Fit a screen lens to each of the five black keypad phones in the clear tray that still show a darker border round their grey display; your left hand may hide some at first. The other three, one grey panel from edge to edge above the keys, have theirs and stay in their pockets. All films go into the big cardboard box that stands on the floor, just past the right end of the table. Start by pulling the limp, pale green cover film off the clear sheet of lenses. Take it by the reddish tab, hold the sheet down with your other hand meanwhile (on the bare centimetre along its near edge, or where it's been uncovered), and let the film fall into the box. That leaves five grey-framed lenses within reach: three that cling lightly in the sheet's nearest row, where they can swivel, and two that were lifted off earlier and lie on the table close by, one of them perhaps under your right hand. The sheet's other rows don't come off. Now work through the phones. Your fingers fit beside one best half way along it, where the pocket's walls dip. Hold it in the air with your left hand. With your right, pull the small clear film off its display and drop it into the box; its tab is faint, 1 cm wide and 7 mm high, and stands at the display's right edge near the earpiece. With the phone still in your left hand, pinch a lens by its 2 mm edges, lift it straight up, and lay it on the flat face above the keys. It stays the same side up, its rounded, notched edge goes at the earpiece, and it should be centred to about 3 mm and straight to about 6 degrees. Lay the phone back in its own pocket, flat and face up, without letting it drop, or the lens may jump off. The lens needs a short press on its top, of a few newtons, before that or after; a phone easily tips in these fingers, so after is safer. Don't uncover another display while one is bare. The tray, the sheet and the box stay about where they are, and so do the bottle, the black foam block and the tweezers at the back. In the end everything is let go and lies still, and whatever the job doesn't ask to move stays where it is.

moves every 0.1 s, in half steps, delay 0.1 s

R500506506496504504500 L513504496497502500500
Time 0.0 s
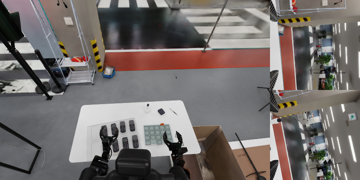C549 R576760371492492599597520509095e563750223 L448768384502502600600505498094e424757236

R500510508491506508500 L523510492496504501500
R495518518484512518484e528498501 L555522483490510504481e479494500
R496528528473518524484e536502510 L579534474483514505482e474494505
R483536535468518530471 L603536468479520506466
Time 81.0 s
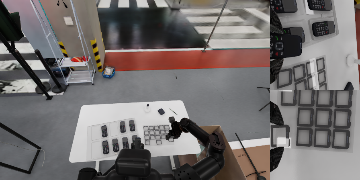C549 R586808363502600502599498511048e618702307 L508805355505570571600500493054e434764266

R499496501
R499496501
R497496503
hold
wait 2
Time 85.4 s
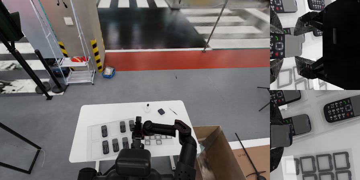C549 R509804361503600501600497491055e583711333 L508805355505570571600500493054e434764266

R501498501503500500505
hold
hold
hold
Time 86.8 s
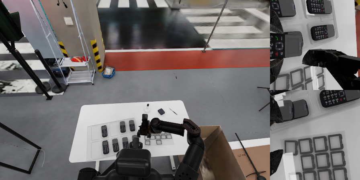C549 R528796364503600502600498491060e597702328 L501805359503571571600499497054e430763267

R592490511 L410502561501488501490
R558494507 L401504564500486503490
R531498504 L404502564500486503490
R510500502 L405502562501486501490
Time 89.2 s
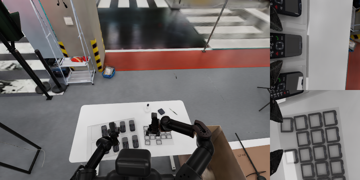C549 R542795366503600502600497491060e605698323 L449816395484570569597500523063e416758278

hold
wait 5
L500494500
L501486499
L501472501
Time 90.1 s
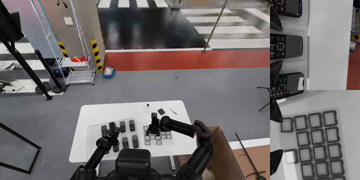C549 R542795366503600502600497491060e605697323 L448816395484571569597500523063e416758279

L501458504
L498462510501500499485
L498472515501500499485
L493488525503498500466
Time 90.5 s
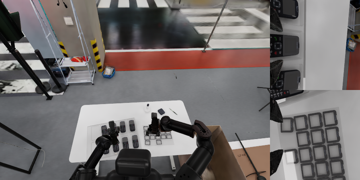C549 R542795366503600502600497491060e605697323 L448810395484571568597500523053e416757280

L493498534503500500473
L497502530501500499476
L499500523500500500487
L504502513500500500493
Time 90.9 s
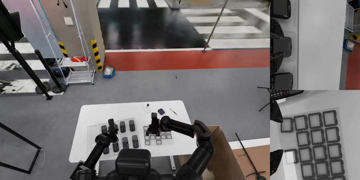C549 R542795366503600502600497491060e605697323 L446811401484571569597500523023e416757283

L503504506
L506508503
L503510503
L504510502
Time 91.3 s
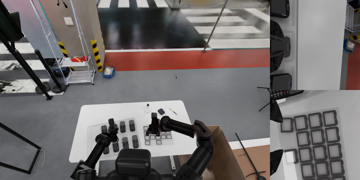C549 R542795366503600502600497491060e605697323 L446813401483571569597501523021e417757284

L504508502
L506506500
L504506499
L504504499
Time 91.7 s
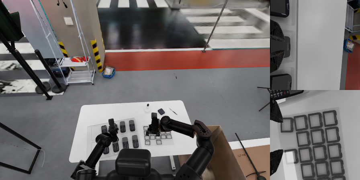C549 R542795366503600502600497491060e605697323 L446813402483570569597500523021e417757284

L506504497
L506504497
L506504497
L504504499
L504504499
L503504497
L504504496
L504504496
L503504497
L503504497
L501502499
L500500500
L499496501
L496492504
L494482500500500500517
L493470495501500499517
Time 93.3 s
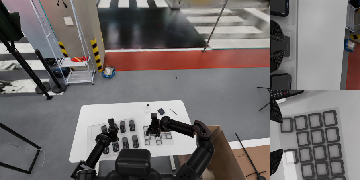C549 R542795366503600502600497491060e605697323 L447812401484571568597500523024e416757283

L486472470503498500531
L480482443501498501524
L480490410500500500524
L475488396503498500515
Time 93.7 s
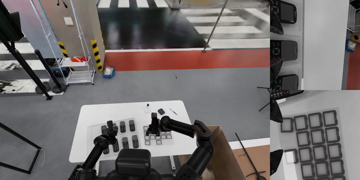C549 R542795366503600502600497491060e605697323 L444809390484571568597500523055e411756274

L474490388503498500509
L477490386
L474488386
L475490384
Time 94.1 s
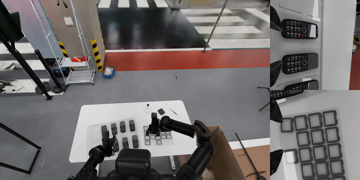C549 R542795366503600502600497491060e605697323 L439808367484571569597499523064e402751254

L478492390e469452401
L479492397e474448410
L485492430
L490494460
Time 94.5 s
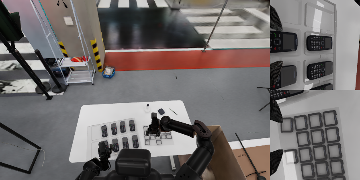C549 R542795366503600502600497491060e605697323 L436808347484571568597499523064e396743238

L493492487
L496492498
L498490507
L497488508
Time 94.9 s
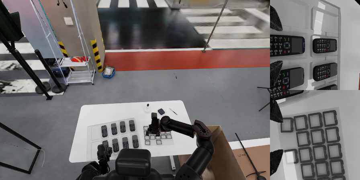C549 R542795366503600502600497491060e605697323 L435808344484571568597499523064e395740234

L497490508
L497492506
L498496504
L500496503
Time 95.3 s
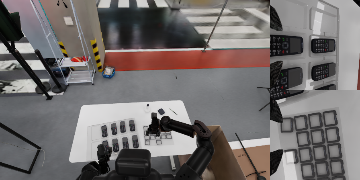C549 R542795366503600502600497491060e605697323 L435807345484571569597499523064e395740235

hold
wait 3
L497506506
L495514510
L495530518
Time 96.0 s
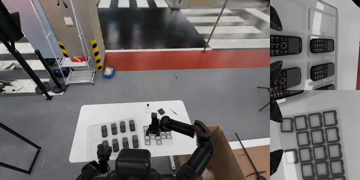C549 R542795366503600502600497491060e605697323 L434808347484570569597500523064e395741236

L496540522
L495538521
L498534515
L500524508
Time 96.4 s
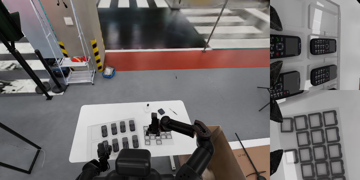C549 R542795366503600502600497491060e605697323 L433814351484570569597500523064e397744238

L500518503
L501510501500498500466
L503506497500498500466
L503504497499500499473
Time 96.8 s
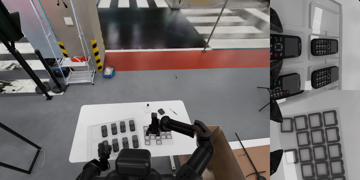C549 R542795366503600502600497491060e605697323 L433816352483570569597500524053e398745239

L503504497499500499478
L503502497497500500478
L502504496499500501478
L503494497
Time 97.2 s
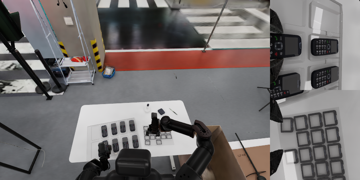C549 R542795366503600502600497491060e605697323 L433816352483570569597500524054e398745239

L503486497
R500500500500500500479 L500466500
R500500500500500500479 L499452501
R500500500500500500461 L517454504500502500490
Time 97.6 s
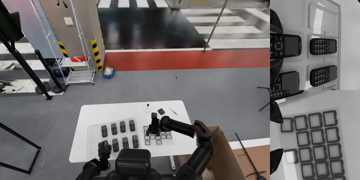C549 R542795366503600502600497491045e605697323 L434811351483571569597500525054e398745239

R500500500500500500471 L534462504500504500490
R500500500500500500482 L573476506501510499490
R500500500500500500493 L607486507501514499490
L629492507501516499490
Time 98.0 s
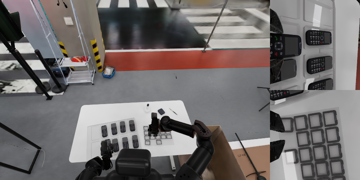C549 R542795366503600502600497491018e605698323 L446807351486571569598500519054e402748242

R499500501 L631490510501516499490
R486500499 L633496509501516499490
R476500498 L630494511501516499490
R456500494 L631496507499516499490
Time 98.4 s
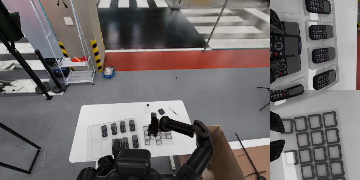C549 R539795366503600502600497491017e603698324 L473806353495571571600500508054e415757250

R442500493499496501500 L628492510500514500490e585534539
R428500493 L627494508500516500490
R428500495 L629494507500516500490
R429500494501498501500 L599494507501512501490
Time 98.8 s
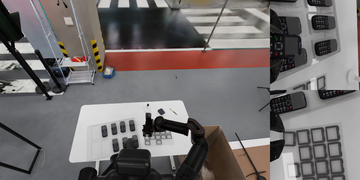C549 R526794364502600502600498492017e596699329 L499805354502571570600500497054e430763257

R435502494 L575496505501510499490
R452502495 L535498503
R466500496 L513498502e496500522
R486500499 Le491500519
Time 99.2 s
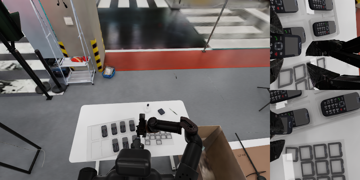C549 R515794363502600502600498493017e590701332 L509805354506571570600498493054e437764261

R496500498 L498498504
R501502501
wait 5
R500508497500498500500
R500518494
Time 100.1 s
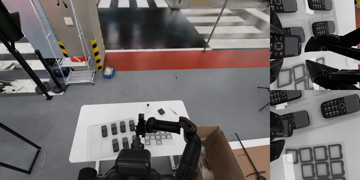C549 R514795363502600502600499493017e588702333 L508805355505570571600499493054e436764263

R500530492497498500500
R500536489
R502528493
R502520496
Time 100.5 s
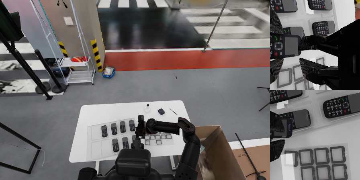C549 R514801362502600501600499495017e587704333 L508805355505570571600499493054e436764263

R501510501
R503506500
R501502501500500500483
R503502500500500500483
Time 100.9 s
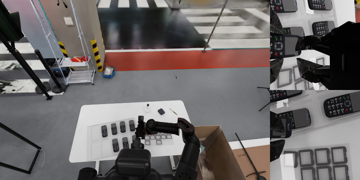C549 R514802362501600501600499494011e587705333 L508805355505570571600499493054e436764263

R501502499500500500489
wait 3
R500496500
R500490500
R499476501
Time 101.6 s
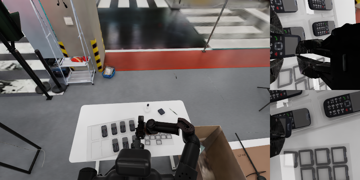C549 R514801362502600501600498494004e588704333 L509805355506571571600499493054e436764263

R496464504
R505466506
R518472505
R559484500503502497497
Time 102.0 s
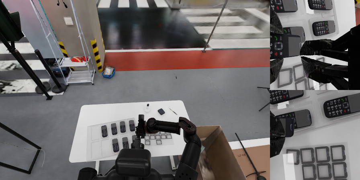C549 R516796362502600501600498494004e591702331 L509805355506571571600499493054e436764263

R591492495505502493497
R621502492505504490497
R629504490506504492497
R636504489506504492497
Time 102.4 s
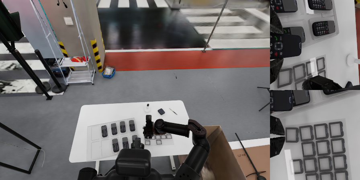C549 R539796361507600505599493492004e604699323 L508805355505571571600499493054e436764263

R635502487505504490497
R635502487505506490497
R635502487506506492497
R636504489506504492497
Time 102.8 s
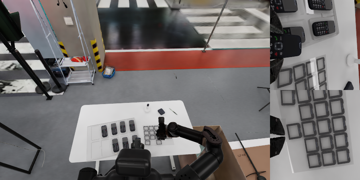C549 R568797358514599509598487488004e618696308 L508805355505571571600499493054e436764263

R635504490506504492497
R638502490505506490497e539498424
R639502489505506490497e530500426
R638504490506506492497
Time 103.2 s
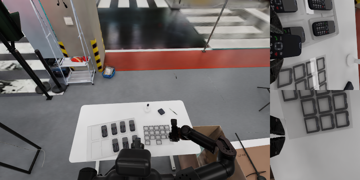C549 R596798356521597512597481486004e626694293 L508805355505571571600499493054e436764263

R638504490507506490497
R638504490506506489497
R638504488505506490497
R639504486505508490497
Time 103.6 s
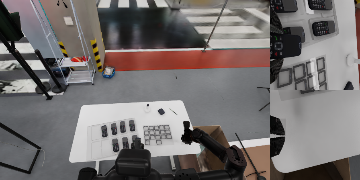C549 R624800354528595516595475482004e630692282 L508805355505571571600499493054e436764263

R642502486505508490497
R639504489506506492497
R639504486506506492497
R639504483505506490497
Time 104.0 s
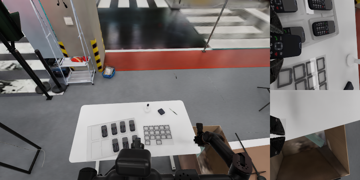C549 R653801352534592520593470478004e631691276 L508805355505571571600499493054e436764263

R641504485505508490497
R636504486505508490497
R629504487505506490497
R595504491503504492514
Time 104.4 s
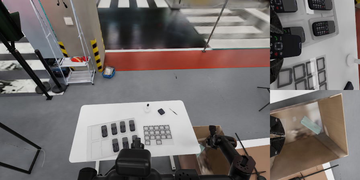C549 R680802350541589522590465474003e631692276 L508805355505571571600499493054e436764263

R567502493502504493506
R530502500501502499514
R511500500501500499510
R501498501501500499508
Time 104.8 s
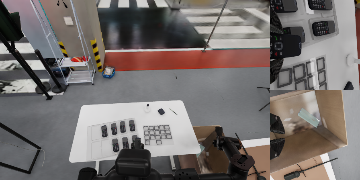C549 R689802349544587522589463472016e630693278 L508805355505571571600499493054e436764263

hold
hold
hold
hold
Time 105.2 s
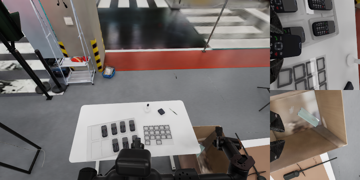C549 R689802349544587522588463472018e630693278 L508805355505571571600499493054e436764263

hold
R484500504499498501510
R467502506497498503510
R427506510495496507525
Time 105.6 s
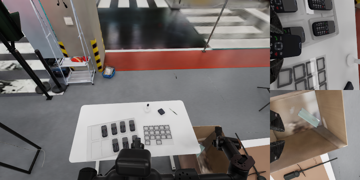C549 R686802349543588521589463473025e630692277 L508805355505571571600499493054e436764263

R396508511495492510520
R371508516495490513531
R364508514492490512523
R361510517492488512515
